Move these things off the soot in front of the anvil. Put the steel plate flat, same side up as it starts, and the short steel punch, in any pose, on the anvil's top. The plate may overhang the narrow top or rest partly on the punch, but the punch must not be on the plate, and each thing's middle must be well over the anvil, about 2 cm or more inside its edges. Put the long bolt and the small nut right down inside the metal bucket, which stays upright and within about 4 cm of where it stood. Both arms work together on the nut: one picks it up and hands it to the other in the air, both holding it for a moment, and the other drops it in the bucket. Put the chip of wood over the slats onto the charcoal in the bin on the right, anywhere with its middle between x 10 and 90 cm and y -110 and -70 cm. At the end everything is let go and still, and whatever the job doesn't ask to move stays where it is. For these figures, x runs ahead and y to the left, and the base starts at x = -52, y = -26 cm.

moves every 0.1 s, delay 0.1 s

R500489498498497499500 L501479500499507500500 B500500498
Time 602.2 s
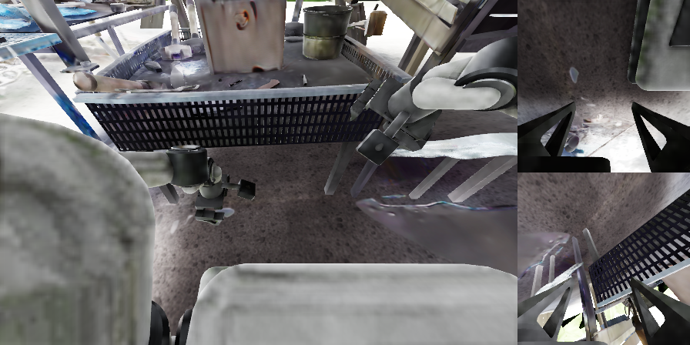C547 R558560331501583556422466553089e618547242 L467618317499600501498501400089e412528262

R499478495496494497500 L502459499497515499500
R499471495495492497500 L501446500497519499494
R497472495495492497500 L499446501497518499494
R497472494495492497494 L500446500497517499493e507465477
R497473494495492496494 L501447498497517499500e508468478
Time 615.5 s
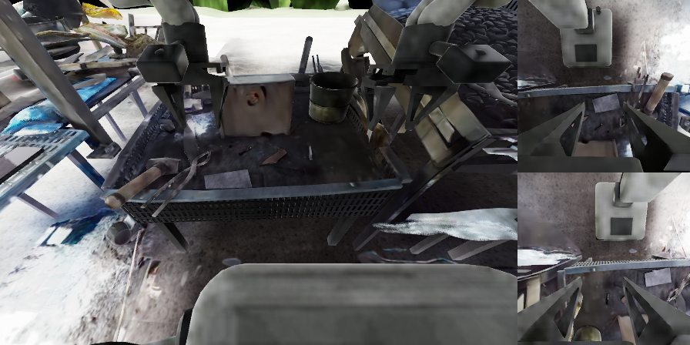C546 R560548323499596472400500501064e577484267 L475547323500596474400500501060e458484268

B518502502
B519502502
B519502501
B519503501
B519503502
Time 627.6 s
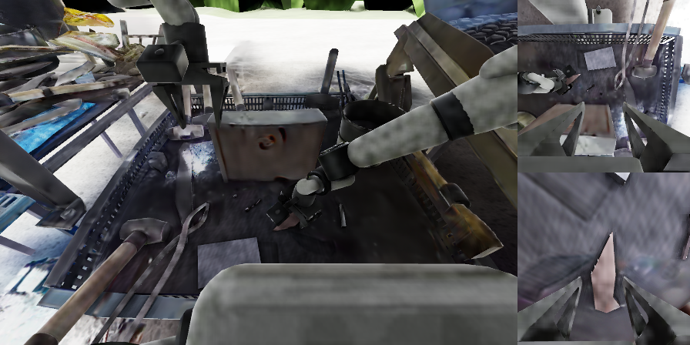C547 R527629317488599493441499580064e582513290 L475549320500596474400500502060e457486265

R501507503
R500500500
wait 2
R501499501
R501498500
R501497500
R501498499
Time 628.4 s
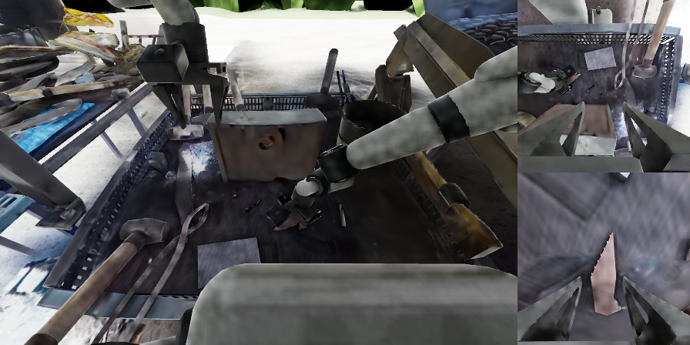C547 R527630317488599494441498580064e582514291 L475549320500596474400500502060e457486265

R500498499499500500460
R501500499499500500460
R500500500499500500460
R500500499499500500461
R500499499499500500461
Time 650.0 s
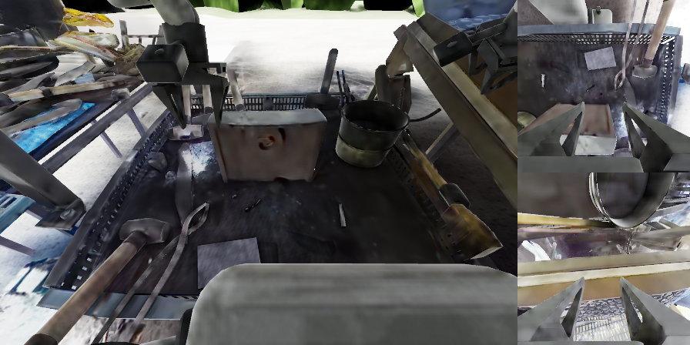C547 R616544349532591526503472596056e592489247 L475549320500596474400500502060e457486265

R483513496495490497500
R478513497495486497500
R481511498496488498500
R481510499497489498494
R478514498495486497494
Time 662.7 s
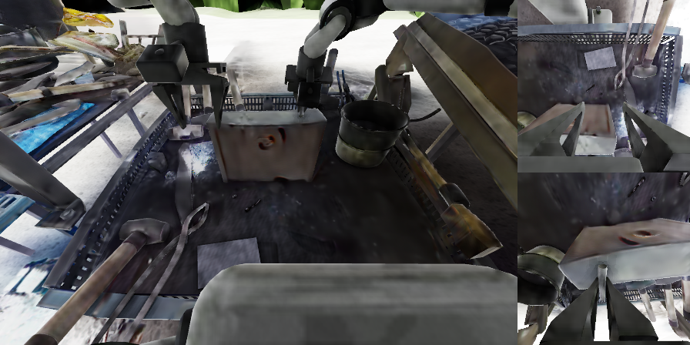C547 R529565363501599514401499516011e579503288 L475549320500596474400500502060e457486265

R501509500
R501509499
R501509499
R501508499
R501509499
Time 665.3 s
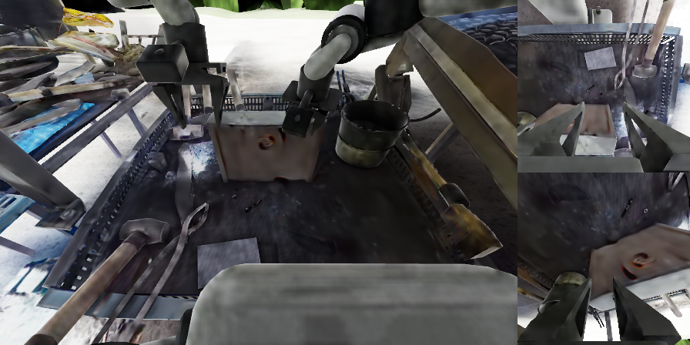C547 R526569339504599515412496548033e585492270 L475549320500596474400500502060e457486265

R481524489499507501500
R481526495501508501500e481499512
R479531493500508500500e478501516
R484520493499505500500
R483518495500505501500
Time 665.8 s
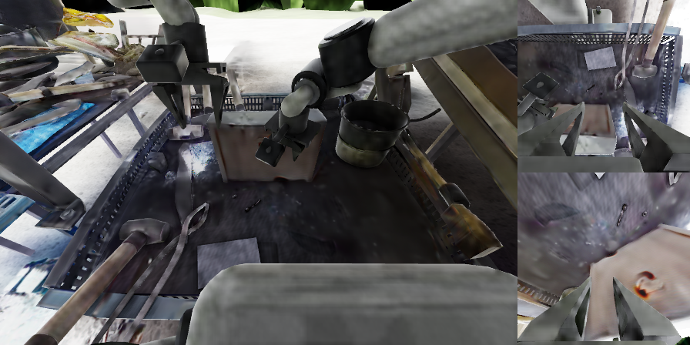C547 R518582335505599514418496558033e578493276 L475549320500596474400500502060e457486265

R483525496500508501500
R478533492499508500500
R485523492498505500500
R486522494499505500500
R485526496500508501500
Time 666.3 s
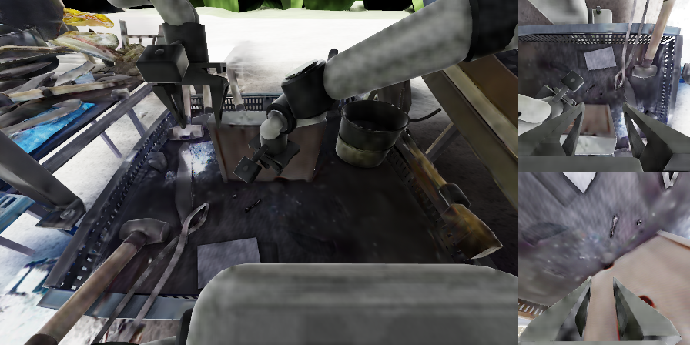C547 R510592334506599515426494567033e571497284 L475549320500596474400500502060e457486265

R480534493499507501500
R487523494499504500500
R489522496500504500505
R487527498500506500505
R485533495499506500500
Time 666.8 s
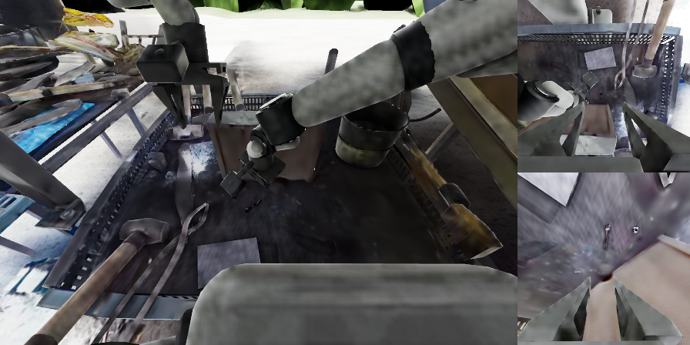C547 R503606332506599515433493574037e564504292 L475549320500596474400500502060e457486265

R489524493499504500500e483513511
R492519496e486510507
R494517500
R494516500500502500500
R496514498
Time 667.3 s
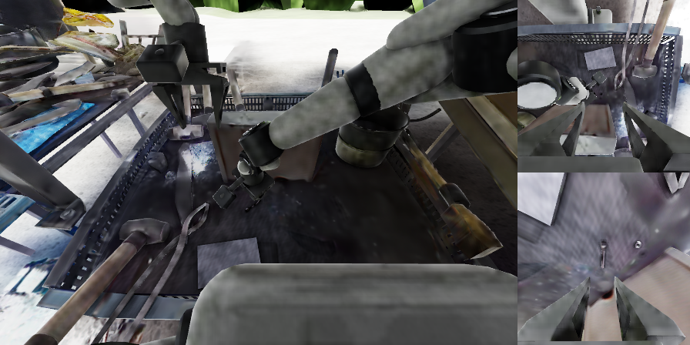C547 R498616330506599514436493577037e557511297 L475549320500596474400500502060e457486265

R497511499
R498509500
R499508501
R499507501500502500500
R499507501
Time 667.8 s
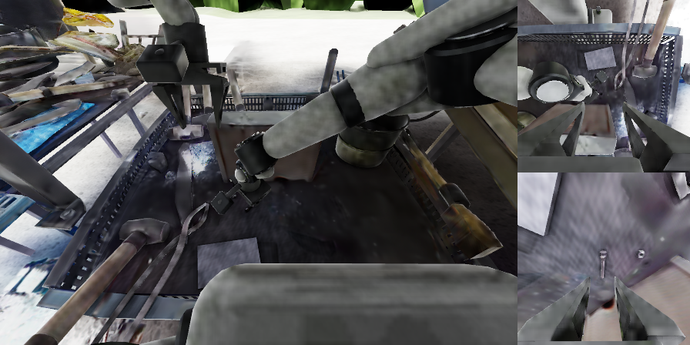C547 R496621330506599513437494577037e555515299 L475549320500596474400500502060e457486265

R499507501
R499505501
R501502501
R501500502
R502500502
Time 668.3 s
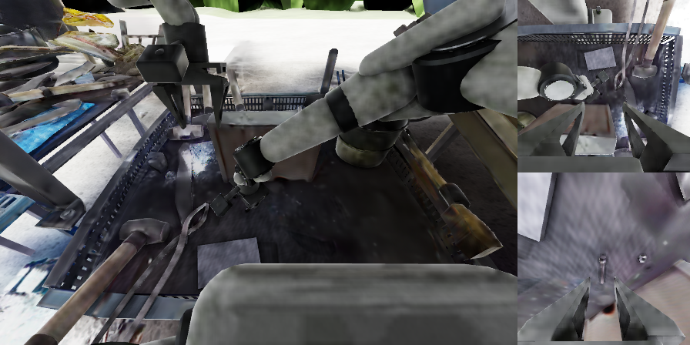C547 R496623329506599513437494578037e554517300 L475549320500596474400500502060e457486265

R502500502
R502500502
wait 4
R499502500
R499505500
R499506499
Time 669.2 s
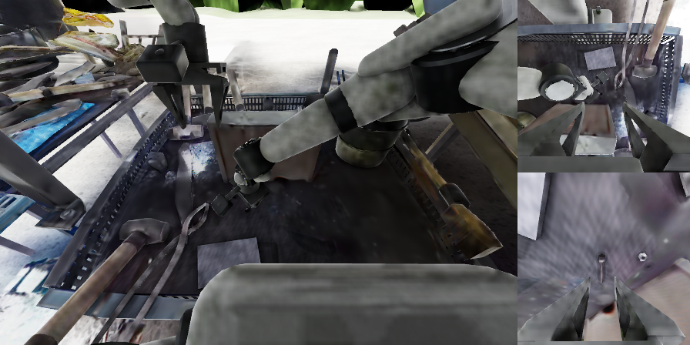C547 R496624330506599513438494578037e554518300 L475549320500596474400500502060e457486265

R499506499500501500500
R498506500
R498505499
R499505499
R500506500
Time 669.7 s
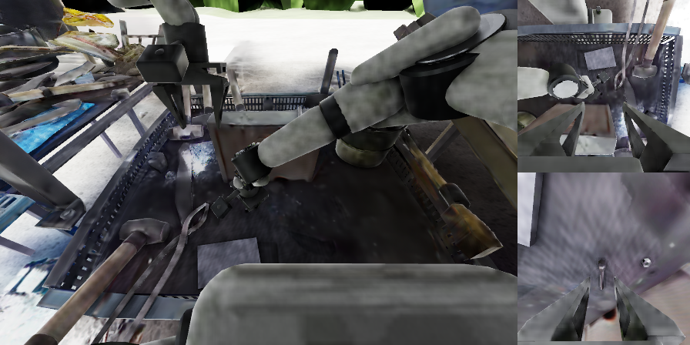C547 R495627330506599513439494579037e553521301 L475549320500596474400500502060e457486265

R500507500
R499507500
R499506501
R500506500
R499506500
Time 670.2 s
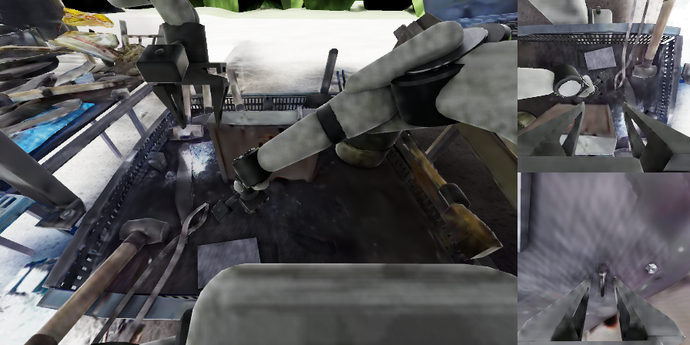C547 R495630330507599513439494579037e552523302 L475549320500596474400500502060e457486265

R500500500
hold
R501500500
R500499499
hold
R501499500500500500463
R501499500500500500463
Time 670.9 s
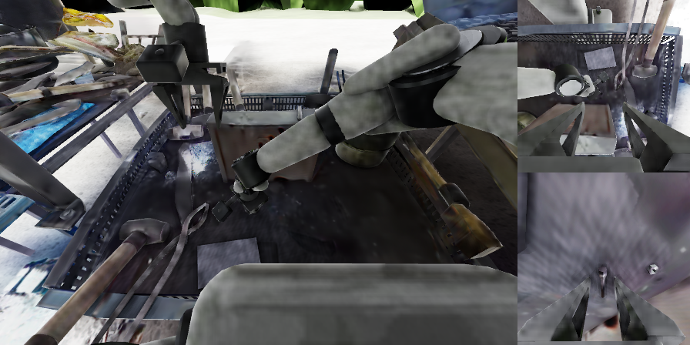C547 R495630330507599513439494579024e552523302 L475549320500596474400500502060e457486265

R500499499500500500477
R499499499500500500493
R499499499500500500493
R500499500500500500493
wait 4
R502484498500502500493 L500506501
R504470496501503501493 L501514503502500500500
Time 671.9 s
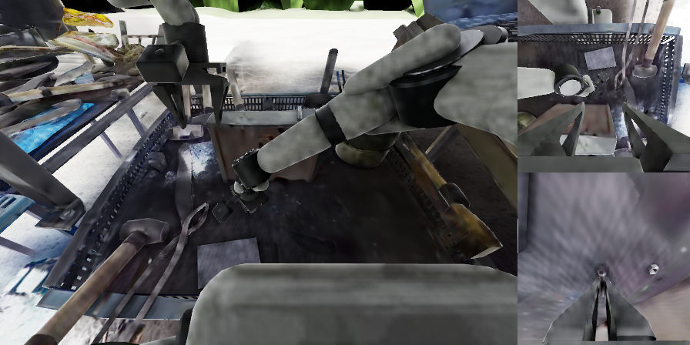C547 R496629328507599513439494579008e554521301 L474550320499596474400499502060e456486265

R505464497501504501493 L503515505
R514467499501506501493 L504515504502500498495e479508502
R522469499501507501493 L501517503502500498495e475510502
R522472500501507501493 L500517502
R523472502501507501493 L499517503501499499500
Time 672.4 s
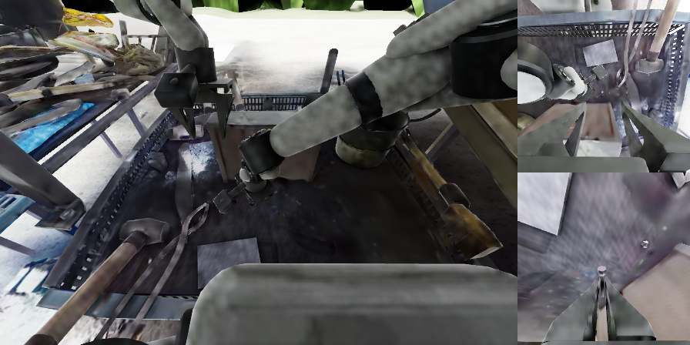C547 R502614327506599514446491583008e561511296 L475558322499597477400500503055e450489267

R525472501502507501493 L503516504
R527473501502507501493 L503516503502500499500
R527473501502507502493 L501516504502499499494e484510503
R527473501501507502493 L503516504502500498494e484510503
R527473500501507502493e520477472 L500517503
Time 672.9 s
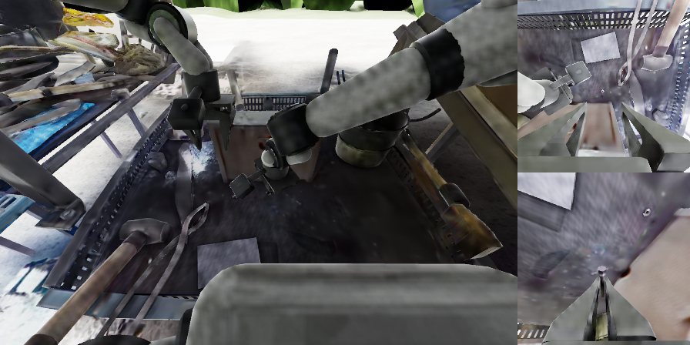C547 R515601327505598517455487588008e573501287 L476566325499598481400500505049e445492269

R527474500501507502493e518478470 L501518502501499499500
R528474500501507502493 L504515504503500499500
R528475502501507502493 L503515504
R529476503500507502493 L502516504502500499494
R529478504500507502493 L502517504502500499494
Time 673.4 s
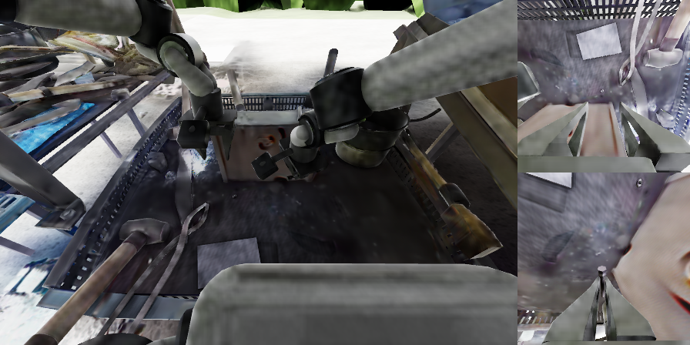C547 R528589327504598519465484592008e582493273 L476575326499599484400500505046e441496271

R528479506501507502493 L503515504502500498500
R528480509501507502493 L503515504502500498500
R528480512501506502493 L502516504502500499500
R529481514501506502493 L502516504502500499500
R530481517501507502493 L503515504502500499494
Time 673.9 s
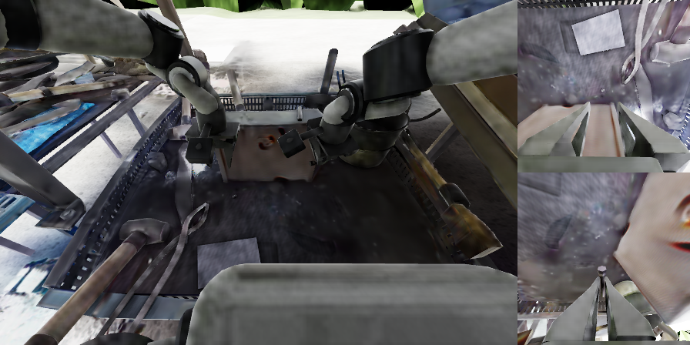C547 R541579332502598520476481595008e589491262 L477583328500599487400501506043e439499273

R529483518501507502493 L503515504503500499494
R529483519501507502493 L503515504
R529483518501506502493e503498490 L503515504502500499500
R529483518501506502493e502498491 L503516505502500499500
R529482518501507502493 L505516504502500498500e493511505
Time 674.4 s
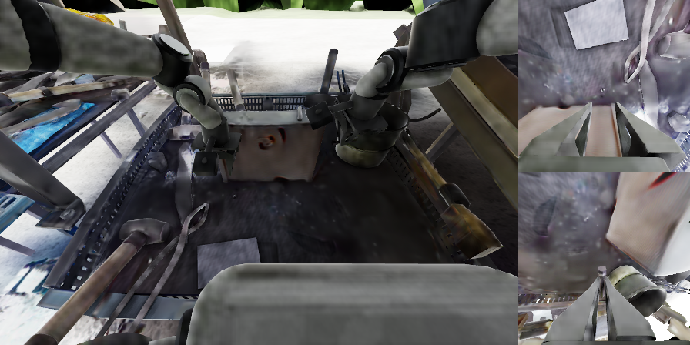C547 R556572341501597522487478597008e593491257 L478591330500600491400501507037e437503276

R527484518500507502493 L504516504502500499495e493511505
R528485519500507502493 L503517504502500499495
R526486520501506502493 L501516504
R527491520501506503493 L504515504502500499500
R527493522500506503493 L504516505503500499500
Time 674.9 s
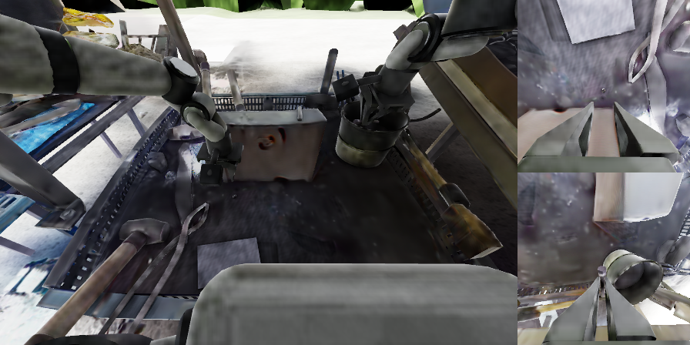C547 R569565351500597524499476597008e594492257 L478599332501600494400501506032e435508278

R526494522500506502493 L505515504
R525497523500506502493 L504515504501501499500
R522500525500505503493 L505515505502501499500
R523502524500506502493 L505515506
R523504524500506502493 L504515506502500499500
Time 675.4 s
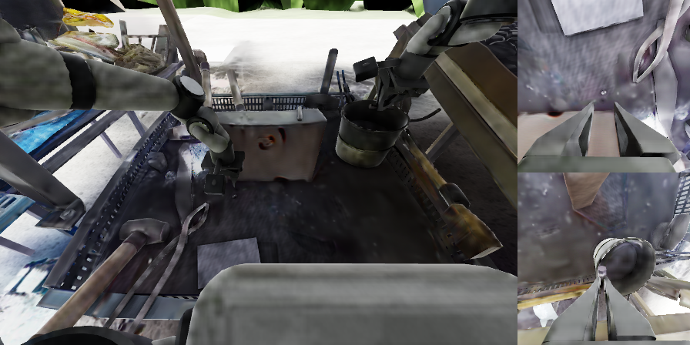C547 R583563363499596527512474596008e595495263 L479607333501600496400502507032e435512281

R521505526499505502493 L505516506
R521506527499505502493 L503516506502500499500
R521509526499505502493 L504516506
R519511525500504502493 L504516506
R517511523500503502493 L504514506502500499500
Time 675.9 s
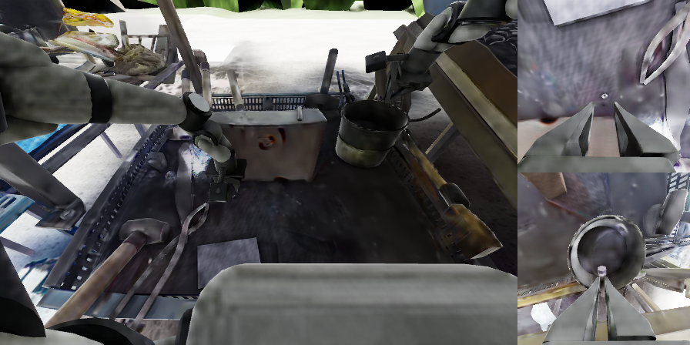C547 R594565376499596528522473594008e594500273 L480616335502600498400502508032e435516284

R509508514 L503508506
R506509511498501501493e492506514 L503506505
R505509511e492506514 L503507504
R504508511 L503507505
R503511507499500501493 L502505505
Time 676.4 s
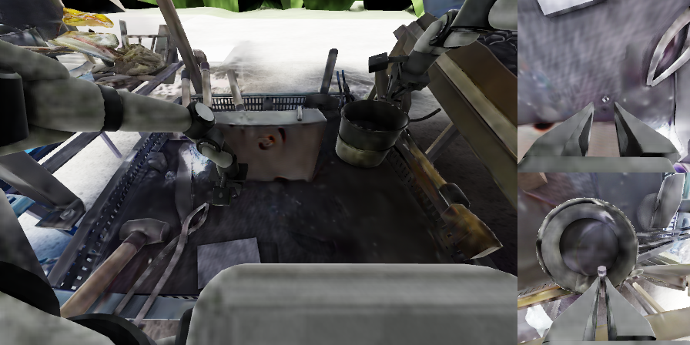C547 R599569383498596528525474593008e591505280 L480620336502600499400502508032e436519286

R503506507 L502504505
R503504506 L502503505
R502503505500500501493 L502502504
R501504504 L503501504
R501503504 L503501504
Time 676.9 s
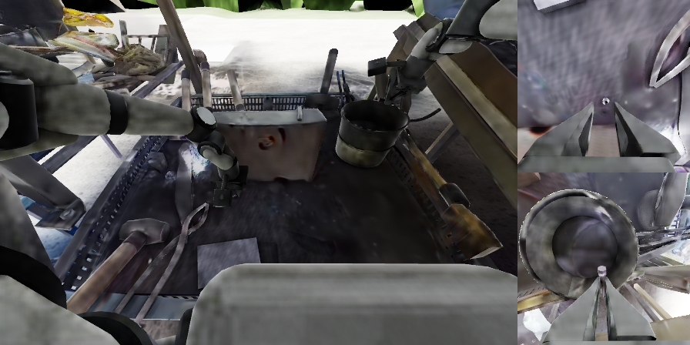C547 R601571386497596528526473593008e591507283 L480622336502600499400502508032e436520287

R502503504 L502502505
R501503504 L502502505
R500502502 L501501504
L502499503
L502499504
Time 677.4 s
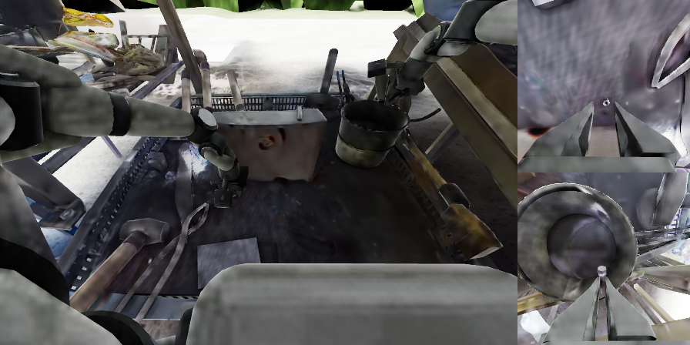C547 R602572387497596528526473593008e590509284 L480623337502600499400502508032e436521287

L502499504
L502499504
L501499502
hold
hold
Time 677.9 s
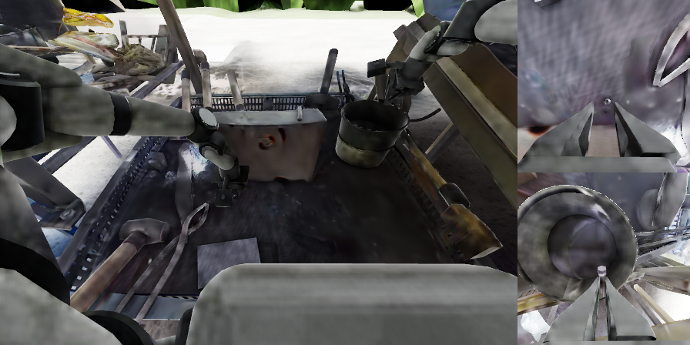C547 R602572387497596528525474593008e590509285 L481623337502600500400503508032e436521288

hold
R500510500500501500493
R500520501
R500532501
R498538500
R498536499
R498535500
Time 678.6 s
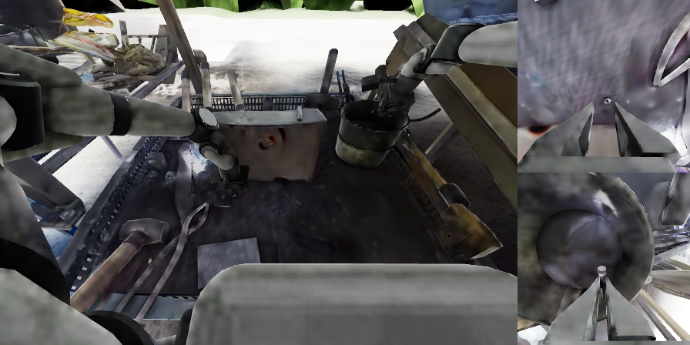C547 R602586387497596528526474593008e591514287 L481623338503600500400503508032e436521288

R499536500
R499534500
R500535499
R501535500
R501528500
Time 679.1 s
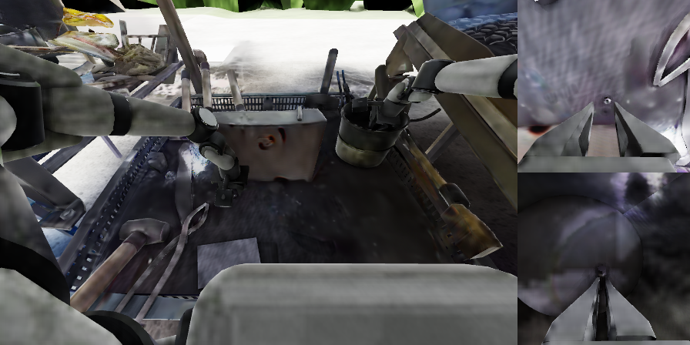C547 R601603387497596527526474593008e591521290 L481623338503600500400503508032e436521288

R500523500
R500519501
R500513502
R500509501
R500503501501501500517
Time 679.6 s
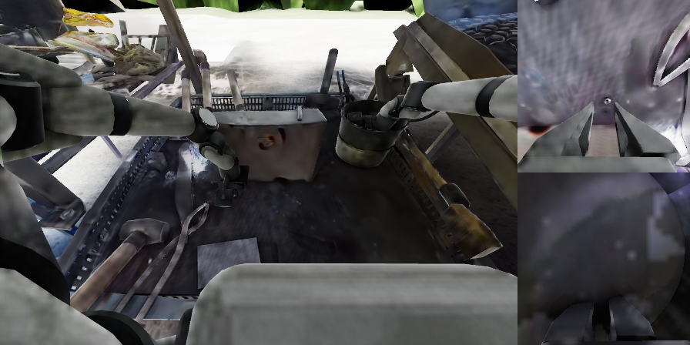C547 R602612387497596526526475593008e591526293 L481623338503600500400503508032e436521288

R500499502501501500517
R500498502501501500514
R500498502
hold
hold
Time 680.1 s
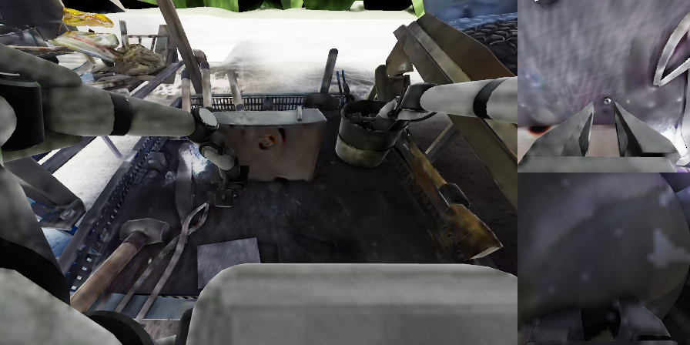C547 R601612387497596527526475593023e591526293 L481623338503600500400503508032e436521288

hold
R500488501
R500477500
R499458500
R501446499
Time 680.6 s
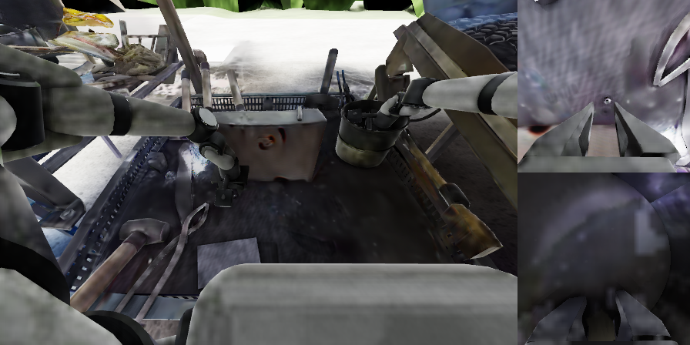C547 R601605388497596528527474593023e590522291 L481623338503600500400503508032e436521288

R502440500e495469489
R501441499e492471489
R500441500
R497440501
R498449500
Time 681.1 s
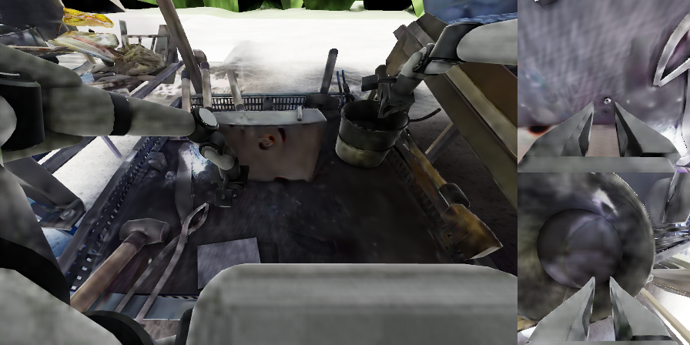C547 R602577387498596527528474593023e589510287 L481623338503600500400503508032e436521288

R499456500
R498477499
R498492499
hold
R499502499
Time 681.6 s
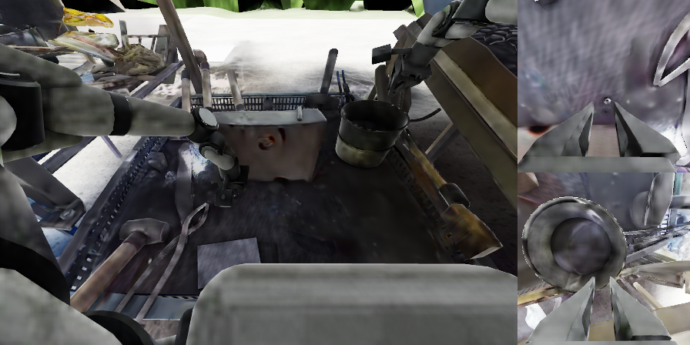C547 R602565388497596529528473592023e587506285 L481623338503600500400503508032e436521288

R499502499
R499501499
hold
hold
hold
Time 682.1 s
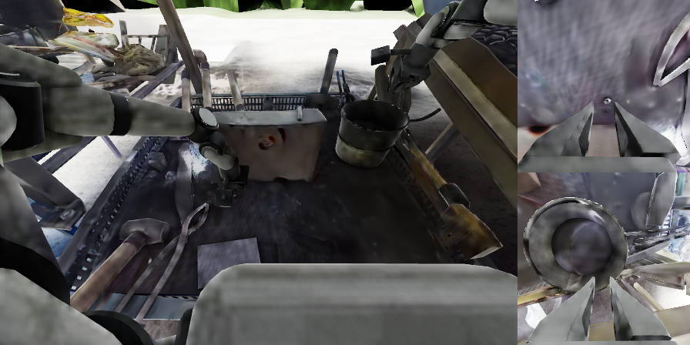C547 R601565388497596528527474593023e587506285 L481623338503600500400503508032e436521288

L499501500501503500500
L498503500501506500500
L497505498500507501500
L498504496499506501500
L499504497499506500500
L498504497499507500500
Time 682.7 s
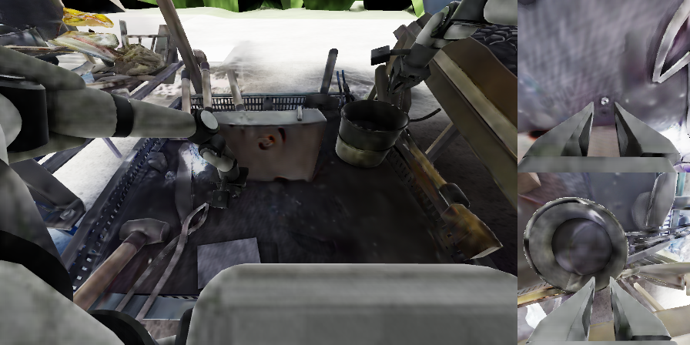C547 R601565388497596528527474593023e587506285 L480625338502600502401502517032e436522288

L497505497499507501500
L498503497499506501500
L500503498499503500500
L500504498
L500504498
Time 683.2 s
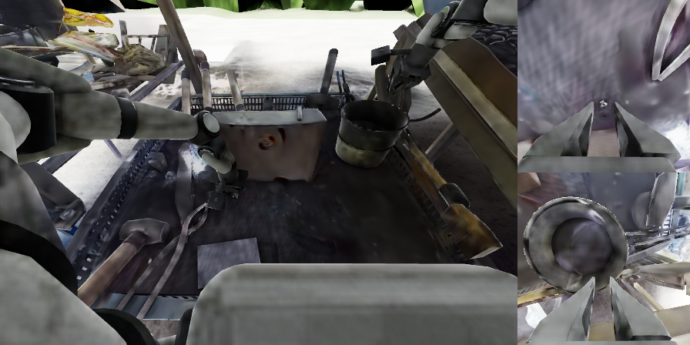C547 R601565388497596528527474593023e587506285 L479627338502600501403501524032e437523289

L500504498
L500505499
L500504499
L500504499
L500505499
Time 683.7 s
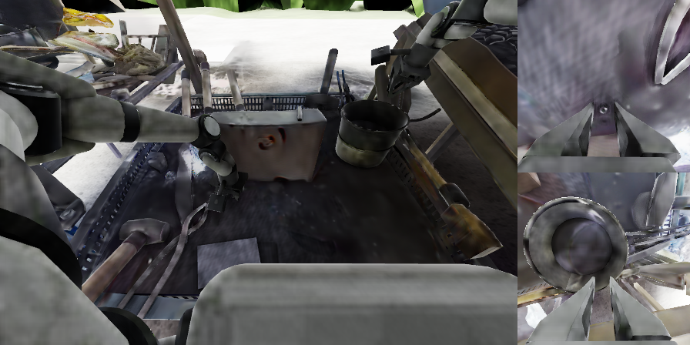C547 R601565388497596528527474593023e587506285 L479629337502600501403502524032e437525290

L500504500
L500504499
L500505499
L500500500
hold
